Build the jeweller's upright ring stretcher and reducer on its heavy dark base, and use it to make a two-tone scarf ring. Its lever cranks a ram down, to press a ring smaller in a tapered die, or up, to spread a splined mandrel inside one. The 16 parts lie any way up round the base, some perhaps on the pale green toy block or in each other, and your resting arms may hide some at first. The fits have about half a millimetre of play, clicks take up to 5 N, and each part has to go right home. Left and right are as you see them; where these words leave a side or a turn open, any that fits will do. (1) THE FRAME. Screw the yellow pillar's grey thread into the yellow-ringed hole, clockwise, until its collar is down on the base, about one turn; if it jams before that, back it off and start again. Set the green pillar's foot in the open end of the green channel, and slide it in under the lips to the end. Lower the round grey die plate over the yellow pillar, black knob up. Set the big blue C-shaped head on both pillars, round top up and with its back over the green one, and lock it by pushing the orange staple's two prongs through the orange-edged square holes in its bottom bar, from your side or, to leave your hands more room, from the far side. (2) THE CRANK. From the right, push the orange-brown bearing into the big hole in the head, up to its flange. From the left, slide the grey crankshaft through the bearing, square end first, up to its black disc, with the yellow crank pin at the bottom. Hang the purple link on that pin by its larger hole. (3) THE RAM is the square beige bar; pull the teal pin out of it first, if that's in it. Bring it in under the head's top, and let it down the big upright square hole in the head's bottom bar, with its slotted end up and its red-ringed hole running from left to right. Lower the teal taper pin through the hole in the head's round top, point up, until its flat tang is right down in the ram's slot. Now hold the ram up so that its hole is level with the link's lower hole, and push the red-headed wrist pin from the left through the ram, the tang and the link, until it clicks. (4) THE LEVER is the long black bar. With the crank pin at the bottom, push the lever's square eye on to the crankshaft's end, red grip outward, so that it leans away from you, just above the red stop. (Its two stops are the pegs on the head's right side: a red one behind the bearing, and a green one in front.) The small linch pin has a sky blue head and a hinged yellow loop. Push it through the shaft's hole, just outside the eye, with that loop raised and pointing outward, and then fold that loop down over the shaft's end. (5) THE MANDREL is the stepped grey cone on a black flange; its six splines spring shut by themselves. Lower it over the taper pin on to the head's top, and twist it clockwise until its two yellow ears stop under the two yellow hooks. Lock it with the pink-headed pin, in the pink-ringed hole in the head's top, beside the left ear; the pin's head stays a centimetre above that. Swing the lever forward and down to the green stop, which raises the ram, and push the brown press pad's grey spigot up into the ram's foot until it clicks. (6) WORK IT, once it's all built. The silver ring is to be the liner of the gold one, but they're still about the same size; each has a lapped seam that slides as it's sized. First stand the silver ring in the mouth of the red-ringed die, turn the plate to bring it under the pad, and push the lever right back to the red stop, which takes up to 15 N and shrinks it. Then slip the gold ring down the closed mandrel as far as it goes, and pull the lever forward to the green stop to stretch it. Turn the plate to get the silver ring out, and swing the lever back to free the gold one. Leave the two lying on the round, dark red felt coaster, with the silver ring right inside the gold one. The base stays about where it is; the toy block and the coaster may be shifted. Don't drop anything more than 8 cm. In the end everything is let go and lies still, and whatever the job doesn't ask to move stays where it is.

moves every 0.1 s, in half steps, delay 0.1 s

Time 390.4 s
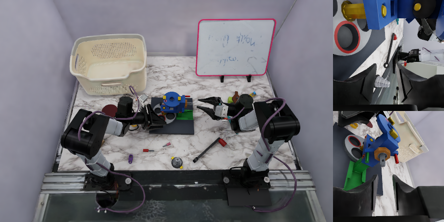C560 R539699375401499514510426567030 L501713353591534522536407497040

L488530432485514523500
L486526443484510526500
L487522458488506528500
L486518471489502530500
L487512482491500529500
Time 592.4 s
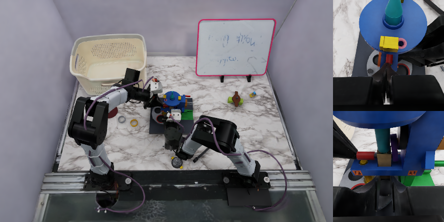C560 R509717374502503600600501497020 L500706378590543503505495400000

R498504501 L523502491504506499500
R498504501 L523502491504506499500
R498504501 L523502491504506499500
R497504500 L523502491504506499500
R497504500 L523502491504506499500
R497504500 L523502491504506499500
L523502491504506499500
R497504500 L523502491504506499500
L523500491504508499500
L523500491504508499500
L517500493504506499500
L511500495503504500500
L505500497
L500500500500502500500
L496500501
L490500503500500500500
L491500501
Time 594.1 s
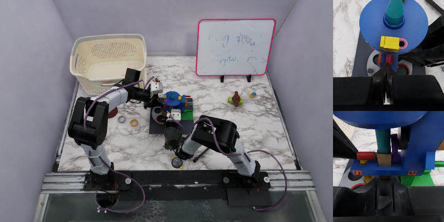C560 R509717374503503600600501497020 L500706378590544503506496400000

L491500501
L496500498
L497500500
hold
L496500498
L496500498
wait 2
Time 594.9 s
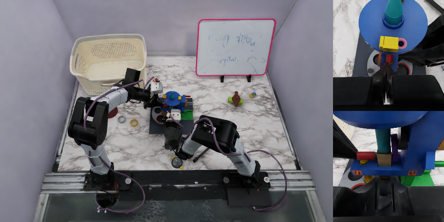C560 R509717374503503600600500497020 L500706378590544503505496400000

hold
R497500500501498502500
R493498497502498503500
R494496499
R497494500
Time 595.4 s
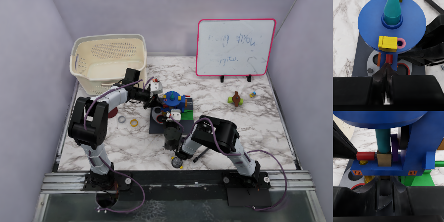C560 R509717374503503600600501497020 L500706377590544503505496400000

R500492503
R500490503
R500490503
R500492500500500500500
R500492500
R500492500
R500492500
R500492500
R500492500
R500492500
R500492500
R500492500
R500492500
R500492500
R500492500
R500492500
R500492500
R500492500 L495504496
R500492500 L491506491
R500492500 L499506488
R500492500 L509506486
R500492500 L511506485
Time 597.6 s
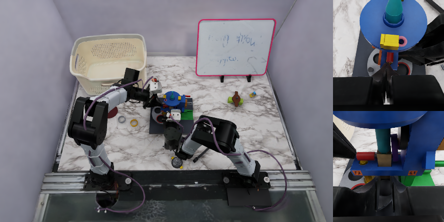C560 R509717374503503600600501497020 L499706378590544503505496400000

R500492500 L517506486
R500492500 L519506486
R500492500 L519506486
R500492500 L521508485
R500492500 L527508486
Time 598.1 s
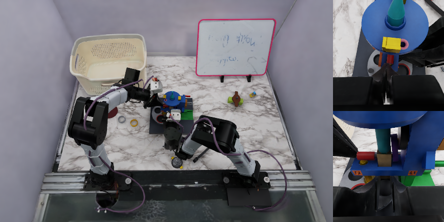C560 R509717374503503600600501497020 L500706378590544504507494400000

R500492500 L528508485
R500492500 L526506484
R500492500 L526506484504506499500
R500492500 L526504481504508499500
R500492500 L526504481506508498500
